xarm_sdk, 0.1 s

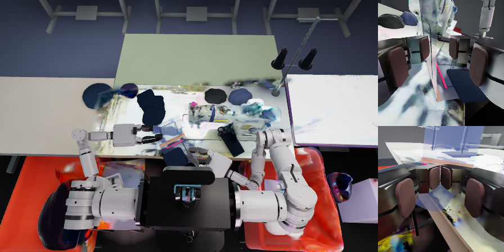R 396 17 20, 52 84 -13, 85 -53 0, 17. L 468 186 129, 16 -97 -19, -94 -21 26, 46. Camera -129 -10 1393, 46 2 -89, 2 -100 -1
right.set_servo_cartesian([396.4, 16.9, 19.9, -178.3, -82.6, 56.5])
right.set_gripper_position(143)
left.set_servo_cartesian([468.1, 186.5, 129.3, 125.2, -71.2, -24.2])
left.set_gripper_position(383)

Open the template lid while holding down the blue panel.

right.set_servo_cartesian([396.3, 16.9, 20.0, -179.0, -82.6, 57.2])
left.set_servo_cartesian([477.9, 191.6, 125.1, 122.5, -66.1, -20.7])
left.set_gripper_position(417)
